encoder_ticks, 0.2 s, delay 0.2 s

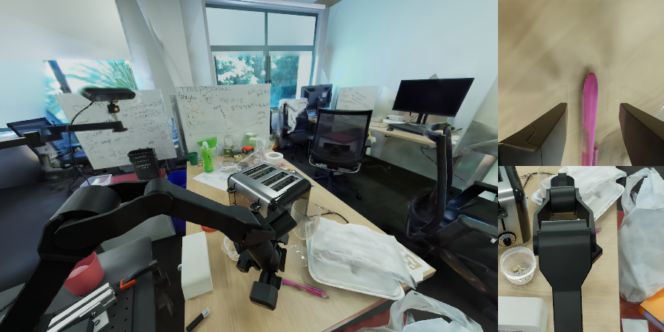R joints -6 132 89 -24 6 -133, 504 -70 33, 37 -14 -92, 77 60 22, 30. Camera 297 -275 523, 45 78 -44, 86 -51 -4
1982,3551,3059,1772,2116,540,30

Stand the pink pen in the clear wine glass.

1979,3565,3062,1784,2110,539,30
